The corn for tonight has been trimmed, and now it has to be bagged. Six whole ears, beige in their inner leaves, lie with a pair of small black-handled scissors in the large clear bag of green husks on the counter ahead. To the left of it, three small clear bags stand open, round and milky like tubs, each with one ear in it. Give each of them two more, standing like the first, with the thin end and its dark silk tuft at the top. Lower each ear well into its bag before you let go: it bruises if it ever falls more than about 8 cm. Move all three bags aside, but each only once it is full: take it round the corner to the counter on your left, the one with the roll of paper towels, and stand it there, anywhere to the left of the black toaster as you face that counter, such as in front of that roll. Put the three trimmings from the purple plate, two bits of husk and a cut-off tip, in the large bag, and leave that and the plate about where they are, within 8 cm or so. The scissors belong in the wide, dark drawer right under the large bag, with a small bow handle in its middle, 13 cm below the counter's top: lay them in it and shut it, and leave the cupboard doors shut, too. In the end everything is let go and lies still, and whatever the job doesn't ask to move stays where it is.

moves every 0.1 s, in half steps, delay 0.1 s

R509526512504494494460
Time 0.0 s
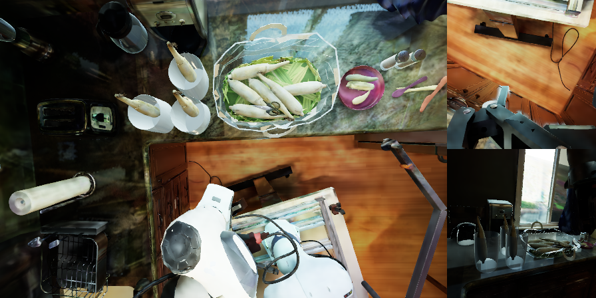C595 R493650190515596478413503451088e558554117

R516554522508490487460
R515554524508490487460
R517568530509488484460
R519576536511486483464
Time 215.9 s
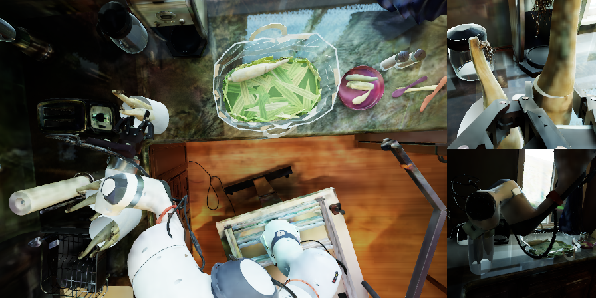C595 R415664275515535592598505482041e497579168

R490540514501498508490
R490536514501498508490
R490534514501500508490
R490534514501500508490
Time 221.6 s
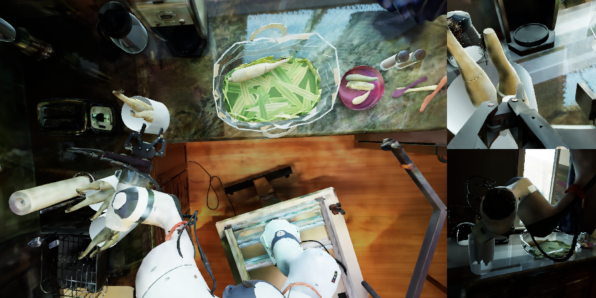C595 R425668261514545588596517476058e504571164

R574512505485506524500
R577510506485506524500
R579512506484506527500
R586514509483506530500
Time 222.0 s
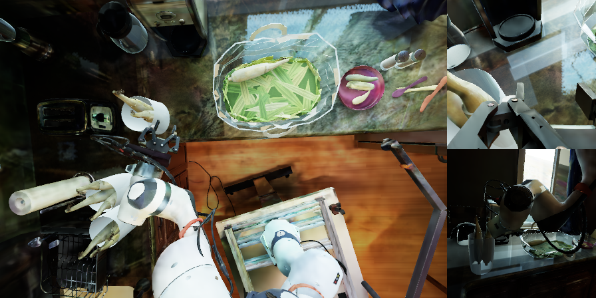C595 R437671264513553584592524470058e511566165

R573508508485506524500
R574506510485506524500
R574508511486506526500
R582512515483506530500
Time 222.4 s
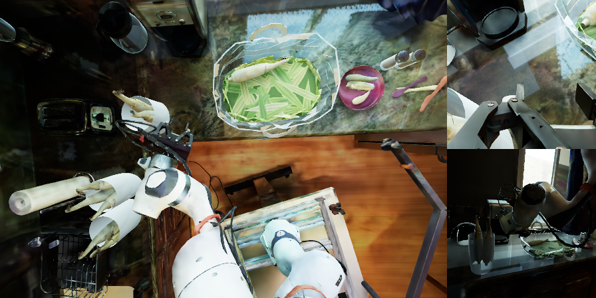C595 R448674267511561579588531464058e518563165

R568508512488504526500
R570508517488504526500
R570508517486506526500
R577510523485506529500
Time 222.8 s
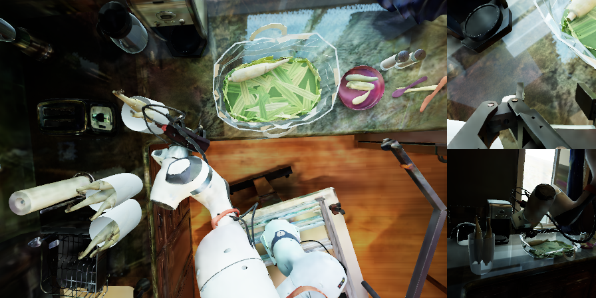C595 R460677271507568573583537458058e524561167

R564506519487506524500
R566506523487506524500
R564508524485506524500
R570512528484508527500
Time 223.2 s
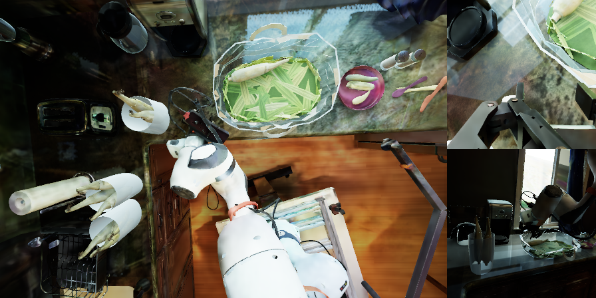C595 R471680275503574568576542451058e528560169

R559508523487506524500
R561510527487506524500
R558514532485506524500
R566520540482508526500
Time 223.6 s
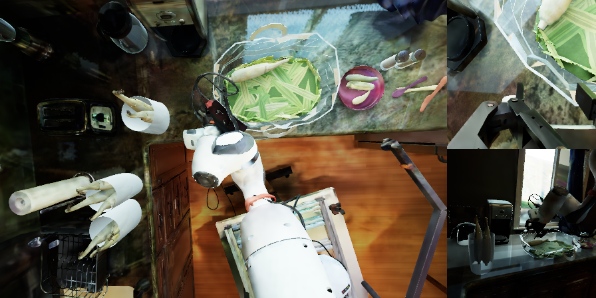C595 R481681280497578563569547445058e532561172

R553520536484504521500
R553522540486504520500
R552522543485504523500
R556524550484504525500
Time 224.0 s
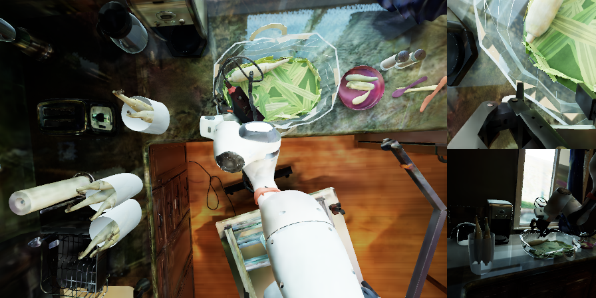C595 R491683286492582557562549438058e535562175

R547520541488502519500
R550518544489502521500
R549518546487502524500
R554518555486504526500
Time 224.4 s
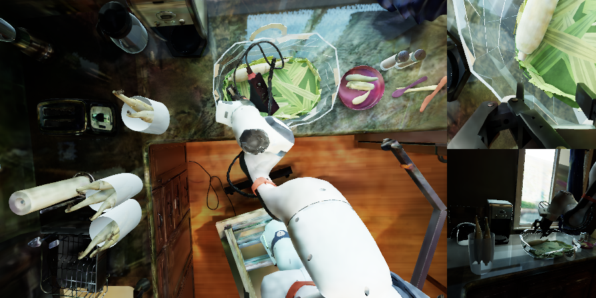C595 R501686293486585550553549431058e545564182

R547516549489504521500
R551518558486504520500
R548520561485506523500
R550520569484506525500
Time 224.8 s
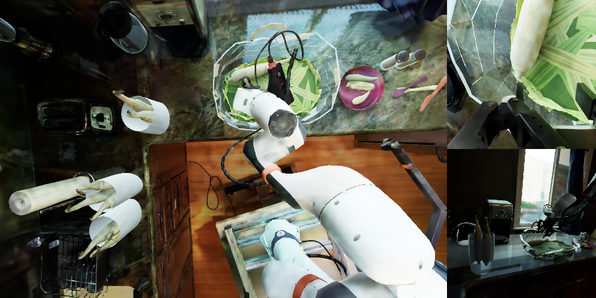C595 R511688299479587545545550426058e558568187

R540516562489504521500
R542518563487506522500
R543520565485506524500
R546518568484506525500
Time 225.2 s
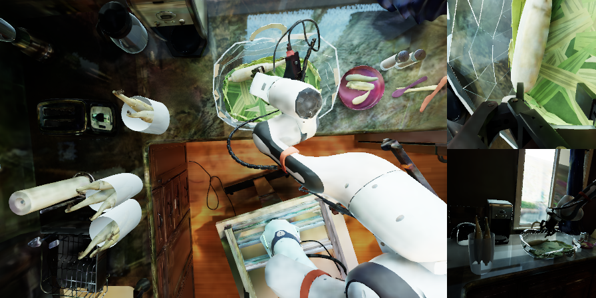C595 R519690305473587541539548421058e570573191

R540516562487504522500
R538516559489504521500
R529514551490504519500
R525512546490504519500
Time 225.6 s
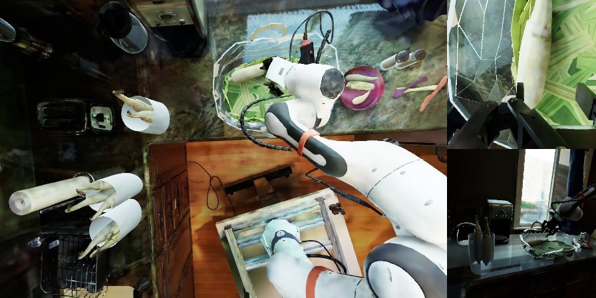C595 R528693313465587535530546416058e581582194

R521510539491502516500e542554521
R517508534492502513500
R513508529493500511500
R512508528495500508500
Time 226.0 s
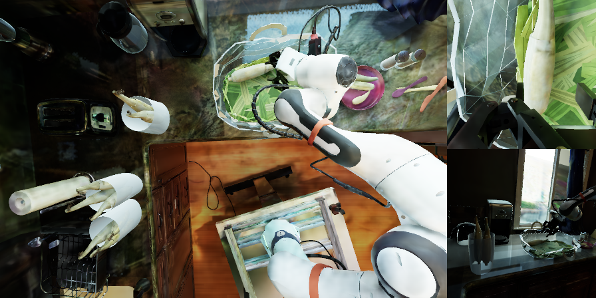C595 R532694317460586532525544414058e586587196

R511506524496500508500
R512506521496500508500
R511506519494500506500
R510506516496500506500
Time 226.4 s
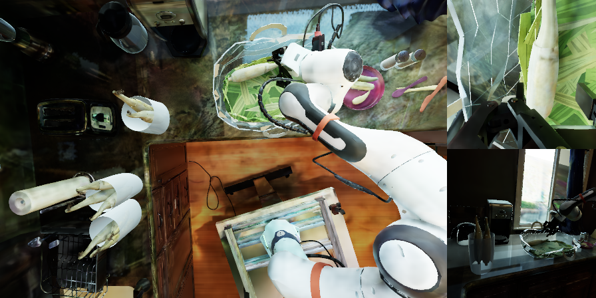C595 R534695320458585531523543413058e588591198

R505504513
R502502510
R500502506
R499502504
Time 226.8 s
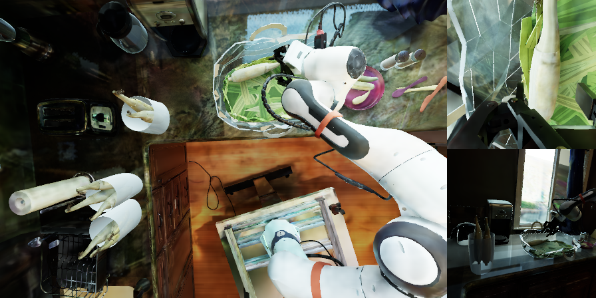C595 R535695321457585531522543412058e588592198

R499502504
R499502504
hold
hold
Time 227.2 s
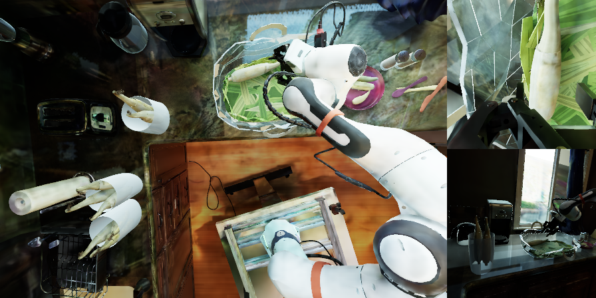C595 R535695322456585530522542412058e589593199

hold
hold
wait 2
R494526506498498501500
R486552514499494503500
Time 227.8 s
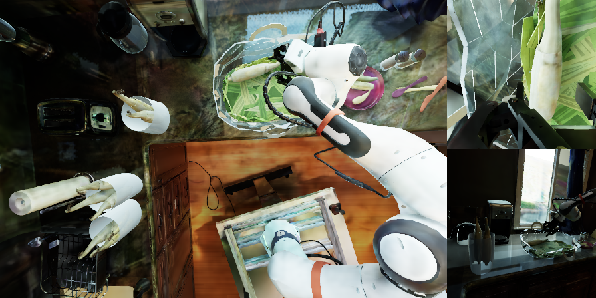C595 R535695322456585530522542412058e589594199

R478574523499494504500
R476584528499496504500
R479582529
R484562527
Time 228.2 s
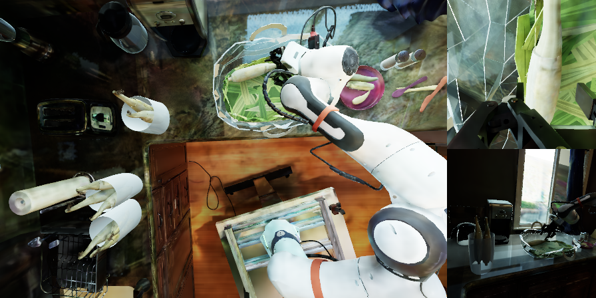C595 R532704323452584527523541412058e589600202

R490548525
R494538524
R496534523504500494500
R497532520504500494500
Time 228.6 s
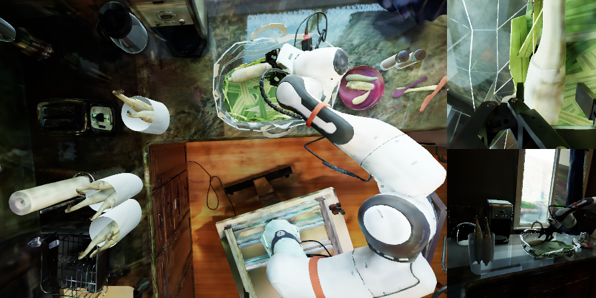C595 R529711324450583526523541412058e588606206

R499530520504500494500
R498528518504500494500
R500528517504500494500
R499528515504500494500
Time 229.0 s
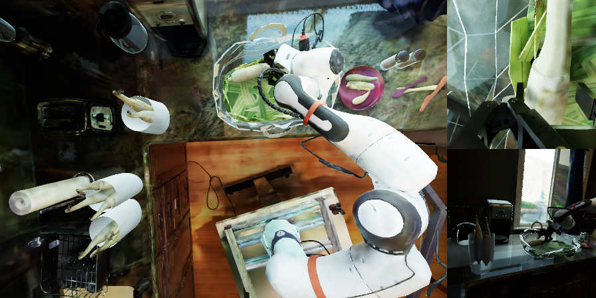C595 R527714325450583525523541412058e587609207

R501526515506502494500
R503520514506502494500
R505514513506502494500
R505510513506502494500
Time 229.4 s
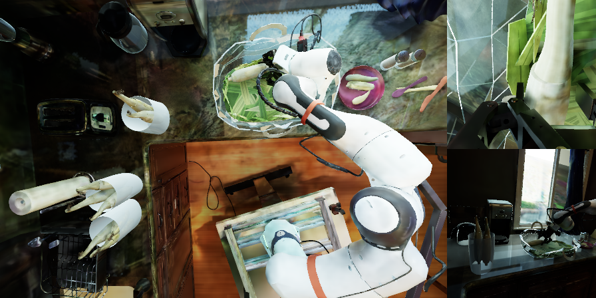C595 R527716326450583525523541412058e587611208

R505510513506502494500
R505510513506502494500
R503510509504502494500
R504510505
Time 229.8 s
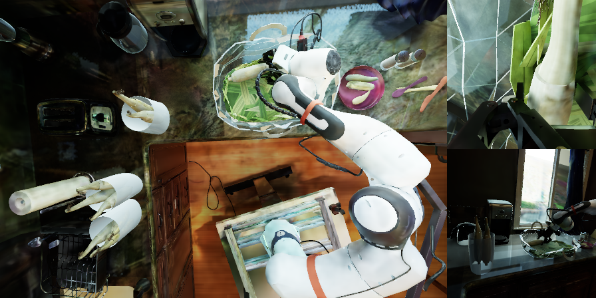C595 R527716327451583527524542413058e586611208

R504512501
R506512498
R505512496
R505512496
